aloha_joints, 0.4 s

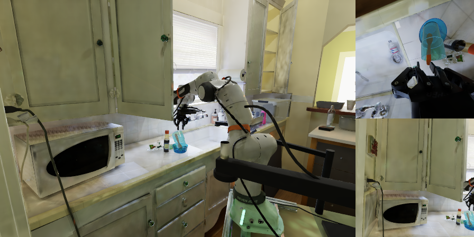R joints -42 31 -4 -81 4 118 -5, 523 -519 157, 8 -6 -99, 67 74 1, 40. Camera 8 795 549, 37 -90 -21, -93 -38 0
[-0.740, 0.539, -0.065, -1.406, 0.071, 2.056, -0.088, 0.46]

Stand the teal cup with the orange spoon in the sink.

[-0.740, 0.539, -0.065, -1.412, 0.070, 2.055, -0.087, 0.46]
